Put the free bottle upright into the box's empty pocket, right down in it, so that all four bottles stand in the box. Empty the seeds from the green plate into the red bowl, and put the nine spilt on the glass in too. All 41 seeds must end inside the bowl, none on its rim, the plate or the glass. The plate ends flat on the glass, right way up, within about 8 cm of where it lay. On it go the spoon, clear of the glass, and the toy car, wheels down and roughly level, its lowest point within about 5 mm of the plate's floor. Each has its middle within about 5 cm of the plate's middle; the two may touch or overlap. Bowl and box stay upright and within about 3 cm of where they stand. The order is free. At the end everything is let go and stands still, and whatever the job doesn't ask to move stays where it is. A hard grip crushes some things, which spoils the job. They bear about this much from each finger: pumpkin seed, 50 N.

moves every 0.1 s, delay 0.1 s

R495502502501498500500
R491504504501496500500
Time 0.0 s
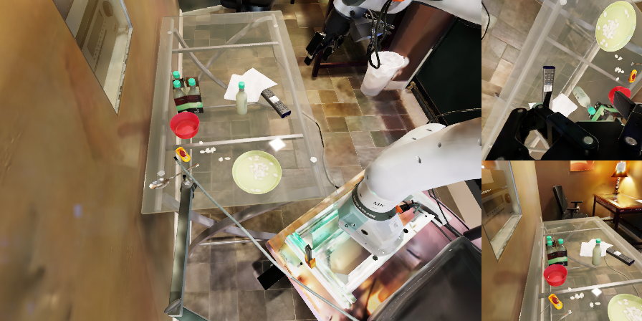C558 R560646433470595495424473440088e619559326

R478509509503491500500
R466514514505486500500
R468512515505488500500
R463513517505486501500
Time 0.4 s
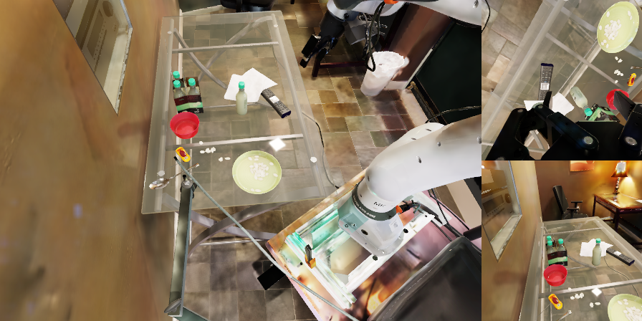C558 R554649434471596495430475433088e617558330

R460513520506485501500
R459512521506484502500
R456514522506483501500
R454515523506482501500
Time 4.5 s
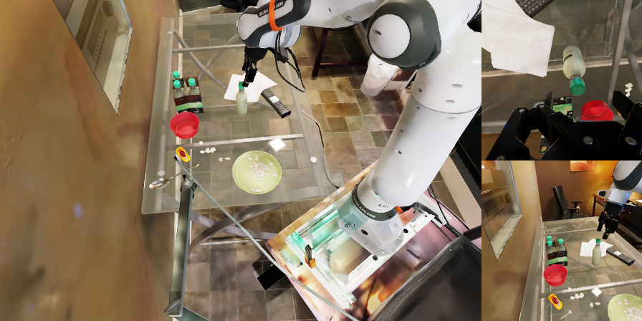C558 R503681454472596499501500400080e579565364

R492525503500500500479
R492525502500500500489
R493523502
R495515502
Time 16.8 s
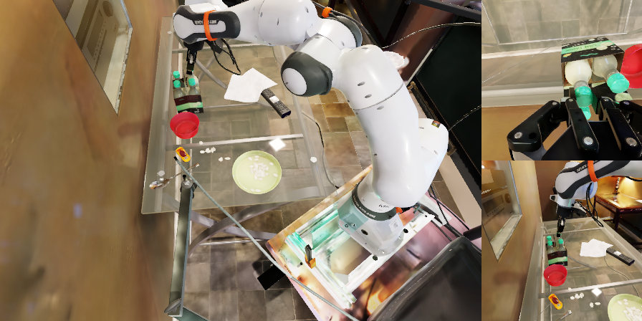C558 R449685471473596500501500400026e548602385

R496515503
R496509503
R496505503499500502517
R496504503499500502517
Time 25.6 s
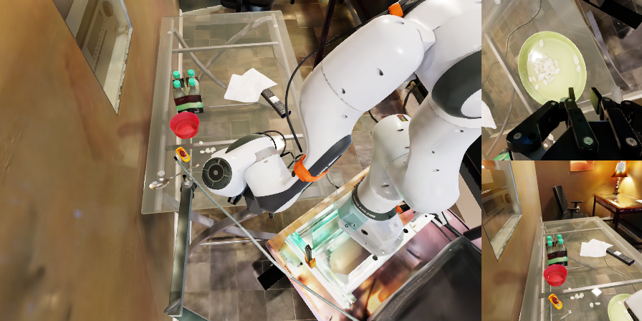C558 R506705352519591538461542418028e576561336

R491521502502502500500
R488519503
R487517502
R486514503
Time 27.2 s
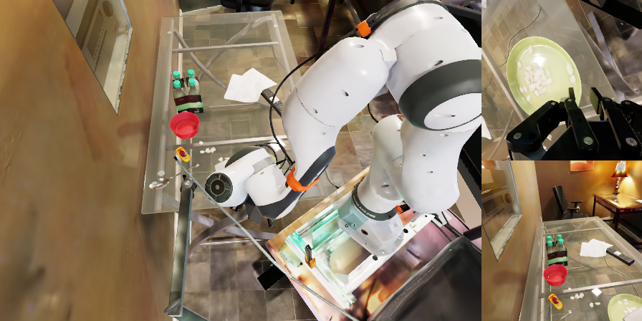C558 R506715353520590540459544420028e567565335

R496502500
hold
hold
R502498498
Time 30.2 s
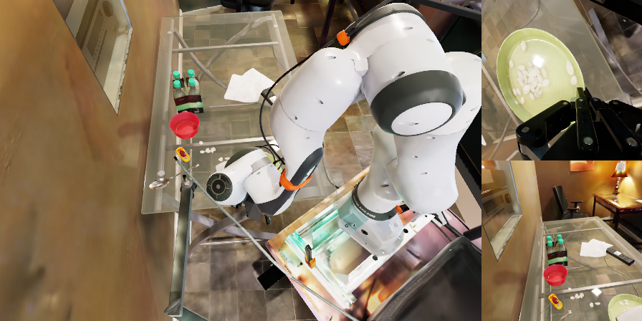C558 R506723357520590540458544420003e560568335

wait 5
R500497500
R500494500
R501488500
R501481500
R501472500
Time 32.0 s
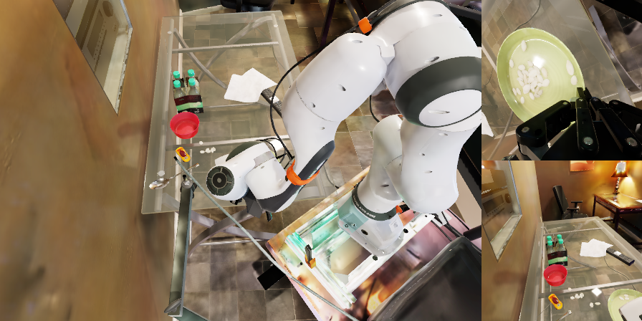C558 R506715357518590540458544420003e568564336

R503495498
R501497498
hold
hold
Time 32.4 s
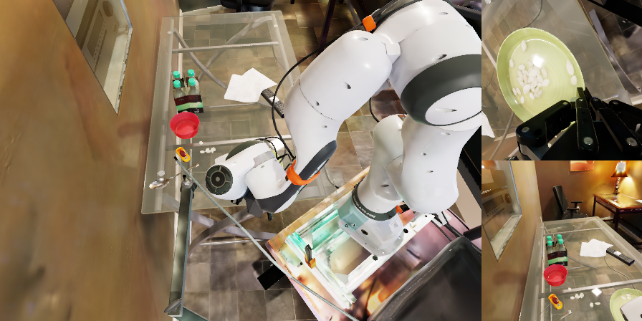C558 R506713356519590539459544420003e569564336

hold
hold
hold
hold
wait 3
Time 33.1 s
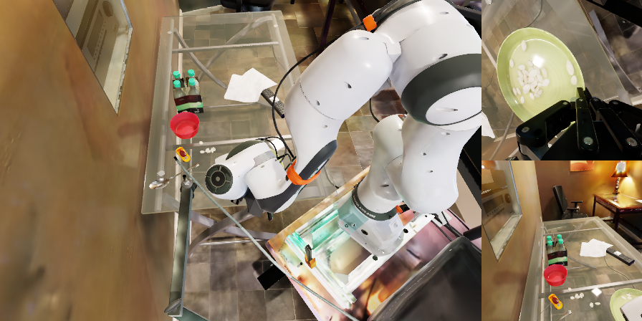C558 R506713357520590539459544420003e569564336

R495498502
R490496504499499501497
R478490510497496502497
R466484514496494504497
R468485512496495504497
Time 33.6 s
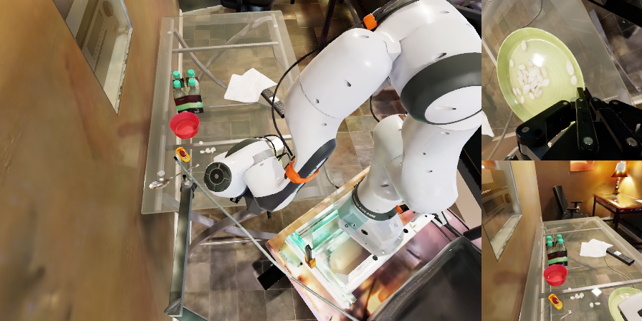C558 R503712358518591538461542418003e569563337

R464484513495495505497
R462483514495494505497
R456481516494493505497
R464486513495495504497
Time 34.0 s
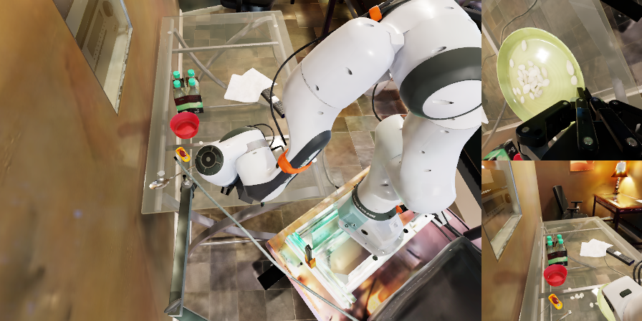C558 R494706363513593535464537414003e570563339

R462486514495495505497
R460486514495494505497
R455485516494494506497
R462489514495495505497
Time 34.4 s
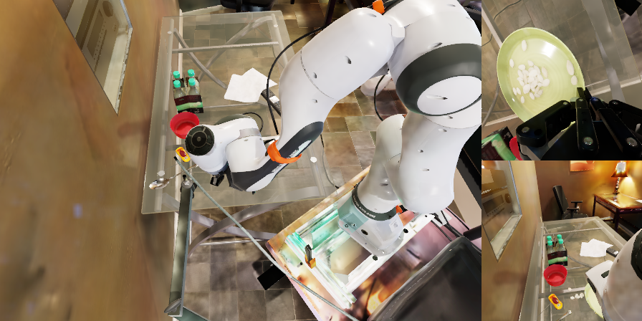C558 R486702366509595531467532411003e570563340

R459490515495496505497
R456492515494496505497
R450492516493496506497
R445493518493496506497
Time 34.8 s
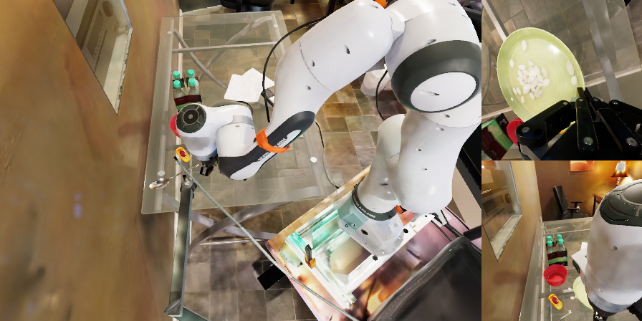C558 R477696370503597525469524408003e569564342

R443494519493496506497
R445496518493497506497
R444497518492498506497
R443497518492499506497
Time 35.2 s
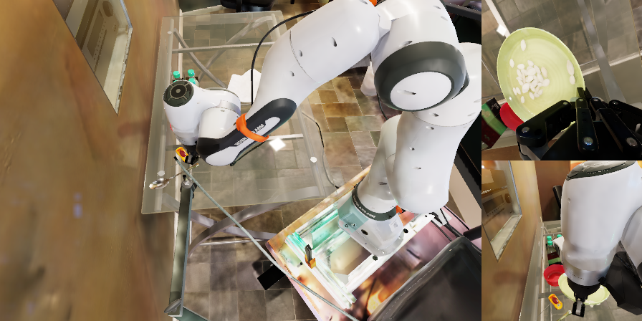C558 R463691375496599515471513405003e565566345

R444498518492499506497
R444498518492499505497
R445498518491499505497
R446498518491500504497
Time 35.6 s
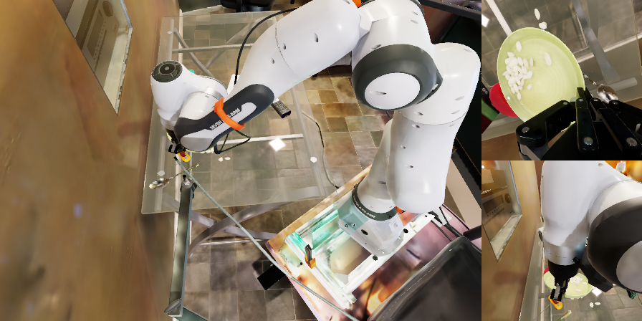C558 R451688379490599507471504405003e560570348

R446498519491500504497
R445498519491500505497
R448499518491500505497
R456499519489500506497
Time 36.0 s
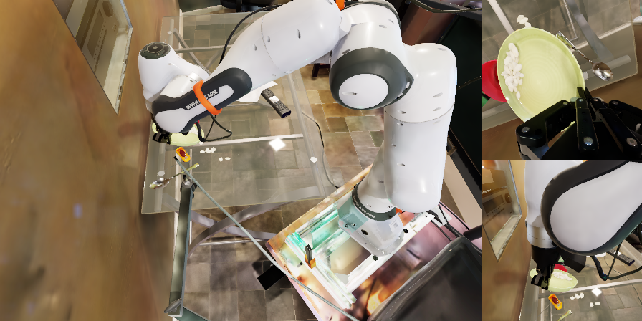C558 R436684385483599496471492405003e553575353

R463499521487500506497
R477498522485500508497
R488497524484500509497
R498496523483500509497
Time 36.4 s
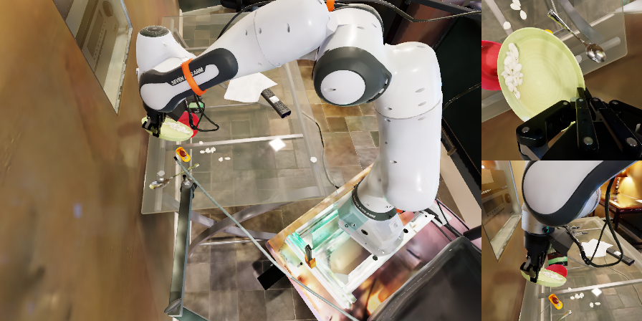C558 R430681390475595482472475407003e551579360

R503496522483499509497
R504495520484499509497
R504495519485500509497
R505494518485500508497
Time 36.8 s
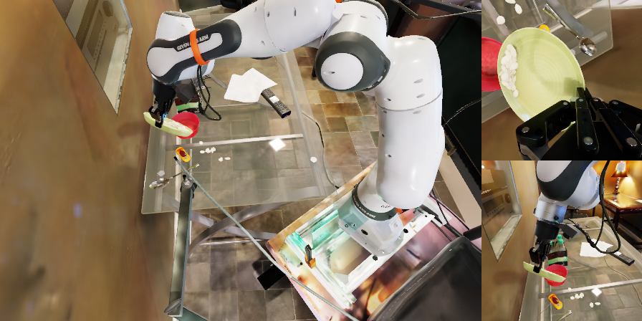C558 R432677397466588466476457413003e555579367

R505494518484500508497
R505495519485500508497
R504497520485500508497
R504499521486501508497
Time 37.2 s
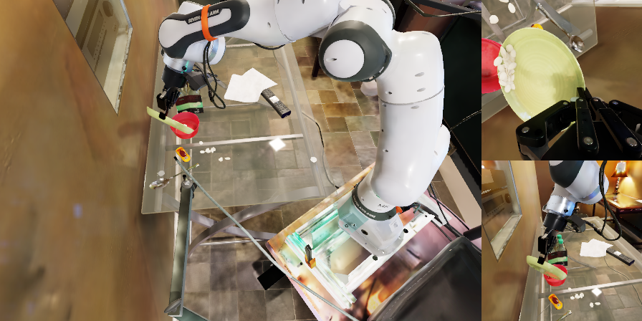C558 R436672401459578453481442421003e558580373

R503501521486501507497
R503502521486501507497
R503502521486500507497
R503503522486500507497
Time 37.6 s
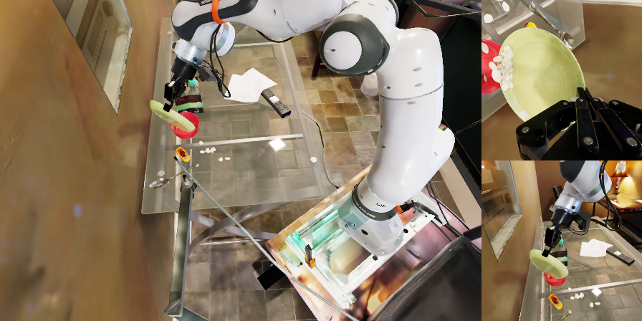C558 R439670406453569444486432428003e561581378

R504503524485501507497
R503505524485501507497
R503507522487501506497
R501509519489501505497
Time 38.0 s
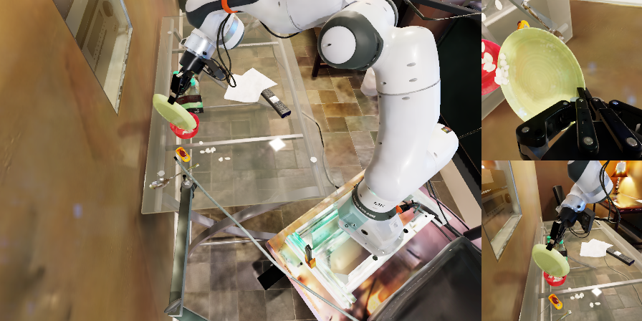C558 R442667411448556435492422438003e563585384

R498510514492501503497
R497510511493500502497
R497510510493500502497
R498510511493500502497
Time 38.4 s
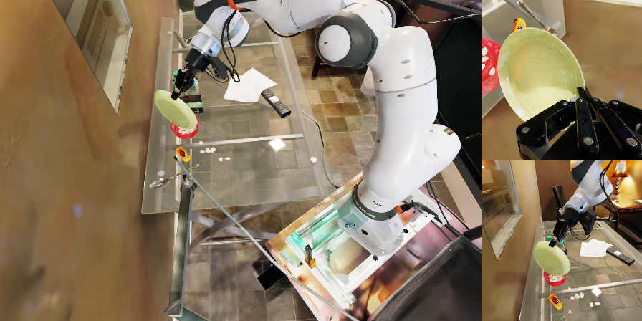C558 R444666415446548431496416445003e564588388

R499511513493501502497
R500512514493501502497
R500512511494501501497
R498513508495501500497
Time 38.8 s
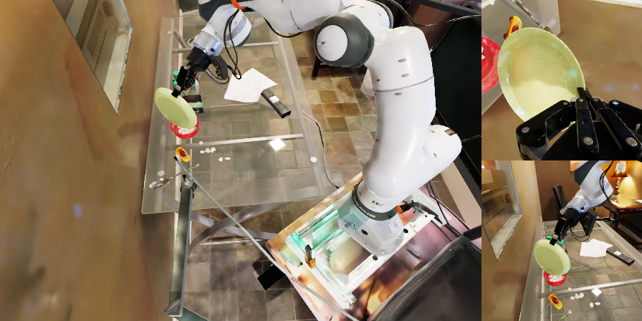C558 R445665417444542429499414450003e564591391

R497513506497501499497
R496513504
R496513503
R496513504
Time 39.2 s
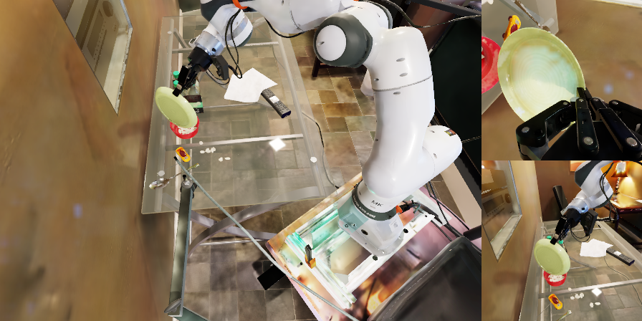C558 R445666418444541428500413451003e564592392

R497513504
R497510503
R498506502
R498501501
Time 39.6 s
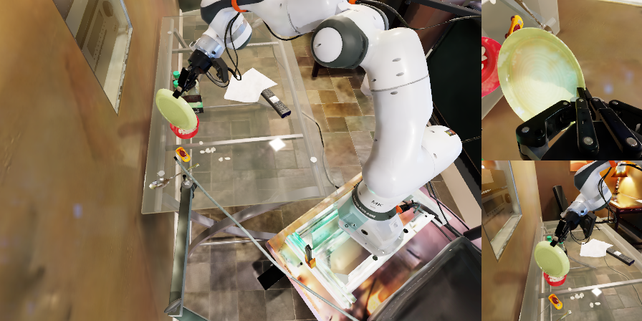C558 R444669419444540428499412452003e564594393

hold
R500498499
R502499499
R503501499
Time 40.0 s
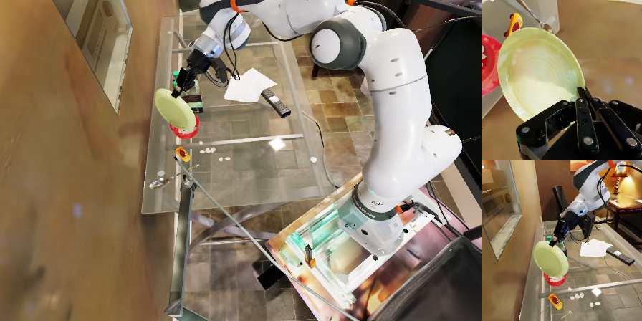C558 R443668419443540428499412452003e563595393

R504501500
R504501500
R503500499
R503500498
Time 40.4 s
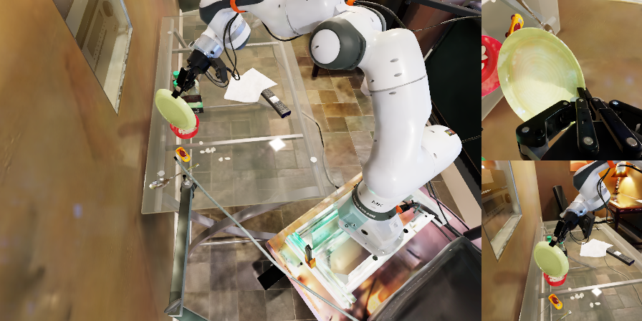C558 R443669419444540428498412452003e563595393

R502499498
R502499498
R500500495502499498497
R498501492504500497497
R493503482510500494497
R487504474516500491497
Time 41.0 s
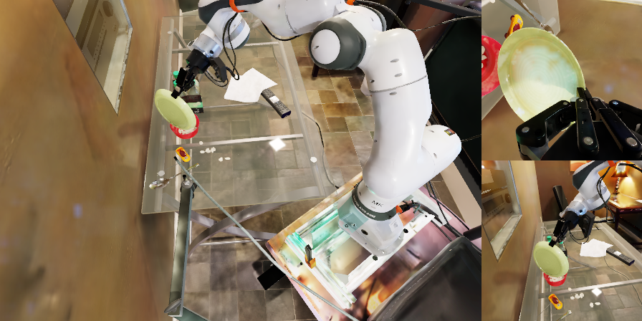C558 R443668418445542428498413451003e562594392

R482505466522501487497
R480505461525501486497
R487507459526502485497
R496510461526502485497
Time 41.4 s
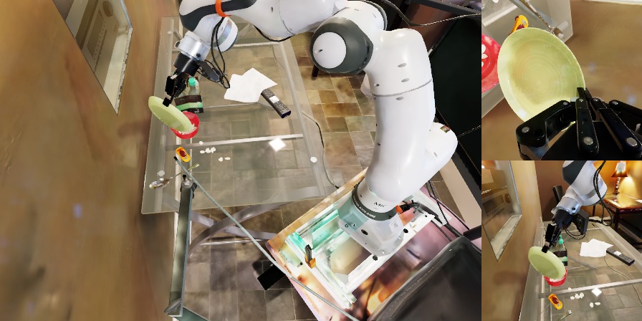C558 R435669406453564439488427433003e559586381

R515516466524503486497
R530521471522503487497
R537522477519503489497
R542522478517503489497
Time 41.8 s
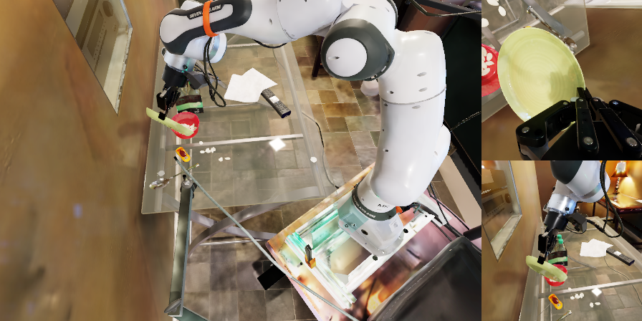C558 R437672397461579454479443420003e559578370

R544522477517503489497
R544522475517503489497
R544521472518502490497
R544520471518502490497
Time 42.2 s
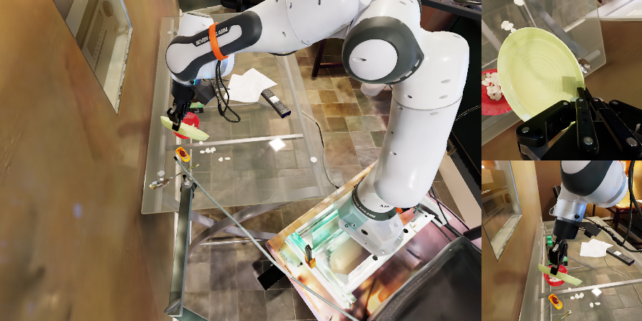C558 R450679389472591469471461413003e565570360

R543520471518502491497
R543519471518502491497
R542519472517501491497
R542519472517501491497
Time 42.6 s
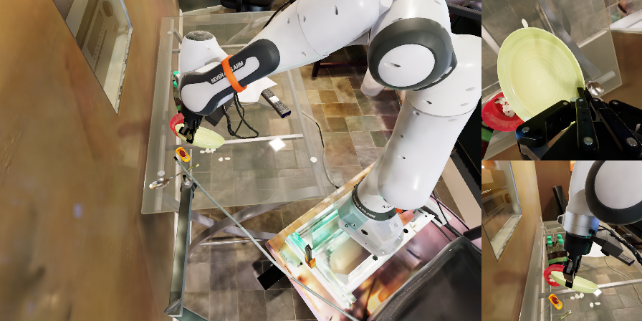C558 R462685381483597486466480408003e570565353

R529513481512500495497
R527514481512500496497
R528516482512500496497
R533520479514500494497
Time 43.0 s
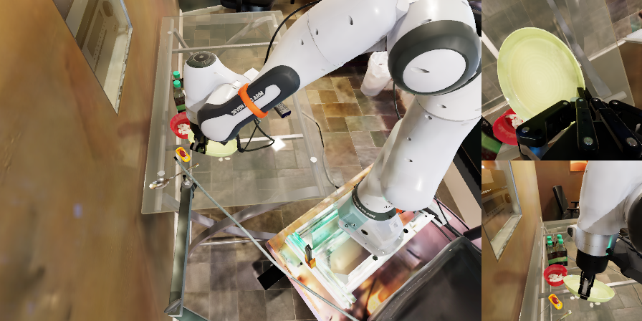C558 R472690376491600498463495407003e573563348

R524516481511499496497
R524517479511499497497
R526519480511499497497
R530522479512499496497
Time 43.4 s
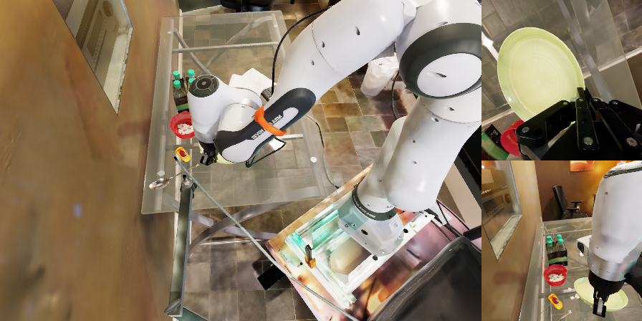C558 R480695371499600510462509408003e575562345

R524518481509498497497
R523519480509498497497
R524521481510498497497
R528524480511498496497
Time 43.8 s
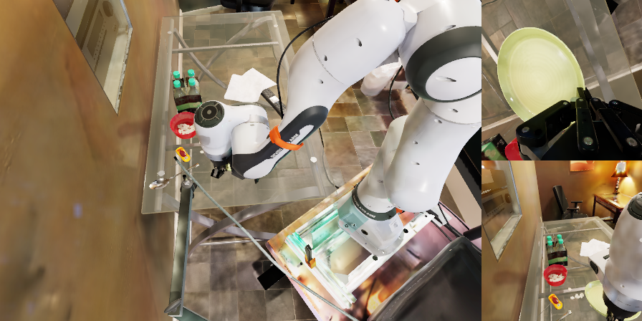C558 R489702366505598520463520410003e575561344

R524521481509497497497
R525523481508497496497
R526525481509497495497
R529529480510498494497
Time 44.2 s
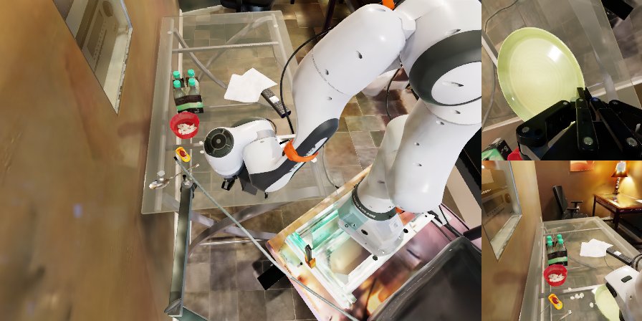C558 R498708362508595530464531412003e574562342

R523525482508498495497
R521527481508498495497
R520528483508498495497
R514523486506498496497
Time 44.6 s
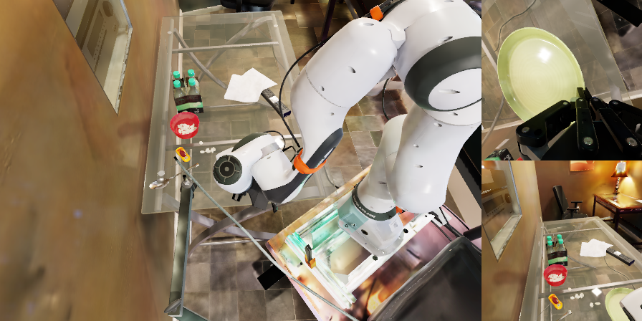C558 R507714358513591538466540415003e571563341

R507523489504497497497
R501523492502497498497
R497521494501497499497
R495520494
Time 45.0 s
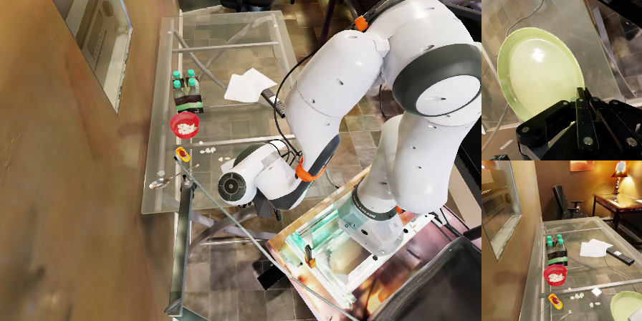C558 R510720356516590542467544417003e567565340

R492515494
R490512493
R489509492498497501521
R489508492498497501521
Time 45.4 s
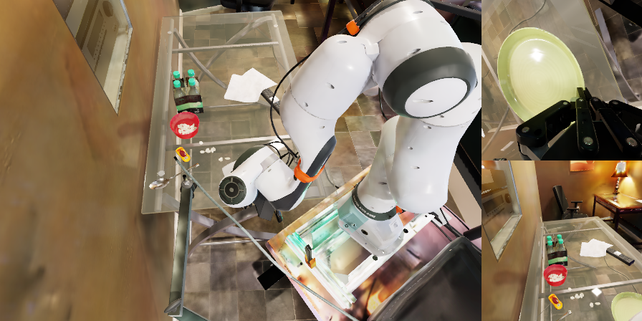C558 R511722357516589542467545417004e565566340

R490507492498497501519
R491508492498497501510
R492507492
R495506494
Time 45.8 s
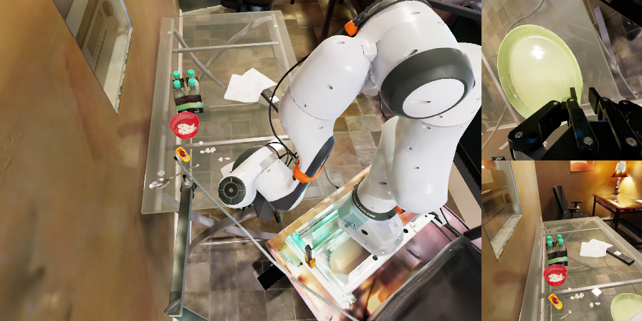C558 R509723356515590542468544416024e564566341

R497504496
R499502498
hold
hold
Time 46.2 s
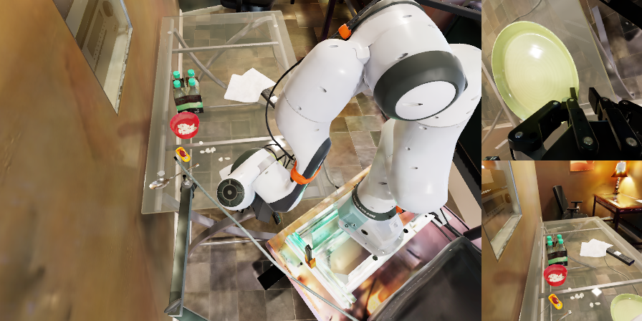C558 R508724355515590541469544416024e562567341

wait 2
R500494499
R500490498
R499481495
R499472493
R501474495
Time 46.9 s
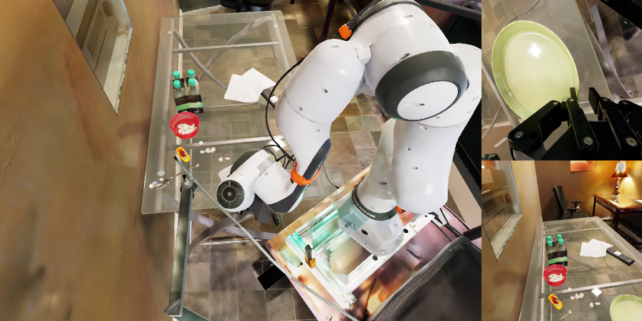C558 R507723353513590541469543415024e563567340

R503478498
R507485501
R509490502500500497500
R510493502500500496500
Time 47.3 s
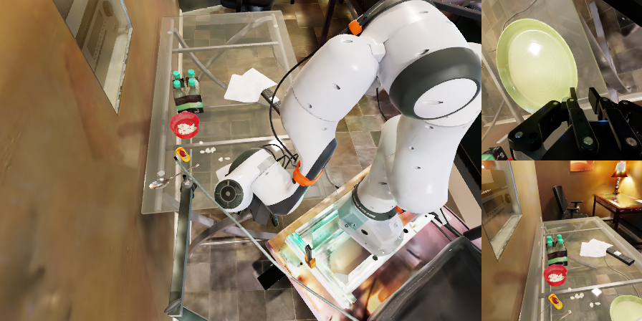C558 R505719352512590541468543416024e566565339

R510493502500501496500
R508493502
R506494501
R504496501
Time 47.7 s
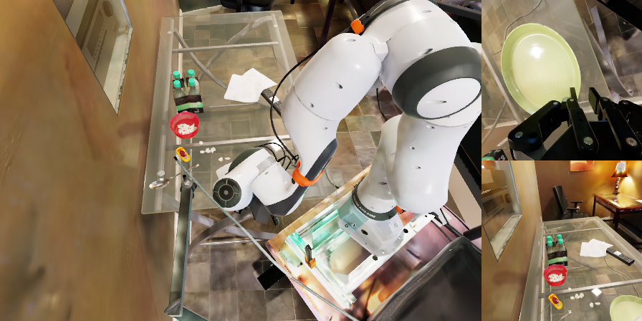C558 R507717352515590541468544416024e567565339

R503498500
hold
hold
hold
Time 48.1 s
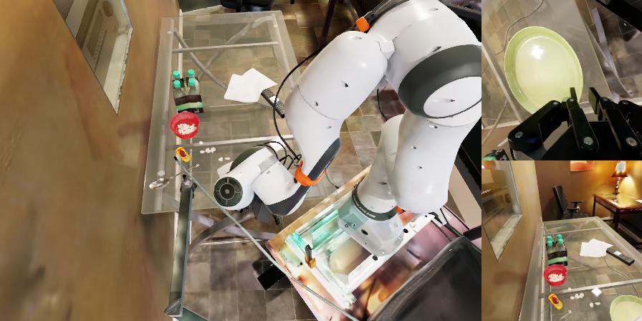C558 R508717352515590541469544416024e568564339

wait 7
R494500501499498500500
R489498502498496500500
R476493506496491500500
R463489509493487500500
R466491508494489501500
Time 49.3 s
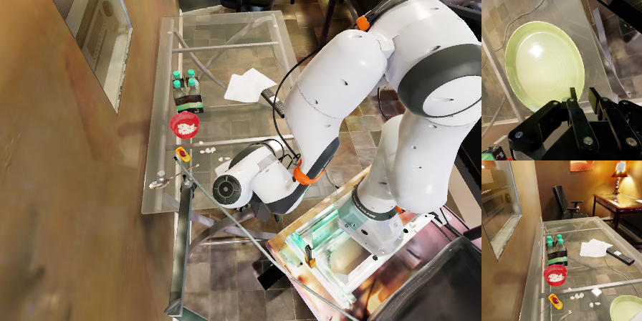C558 R505716353514590541473543414024e568564339

R461492509493487501500
R458494508491485500500
R460496507491486500500
R455500509491484500500
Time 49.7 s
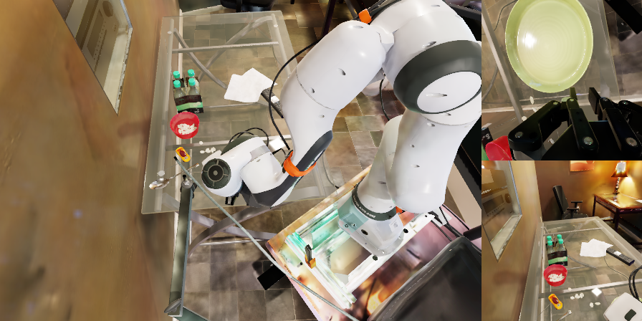C558 R494711357509593535487536408024e568564342

R451505509490483500500
R457508507491485500500
R454511508491484500500
R451512508490483499500
